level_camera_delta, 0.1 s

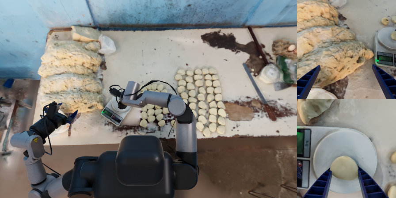R -154 1086 349, -29 94 17, 50 0 87, 48. L -456 958 269, 30 60 74, 92 1 -39, 102. Camera 1144, 1 95 33, 100 -2 0

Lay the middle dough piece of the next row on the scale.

R500506500500500500501
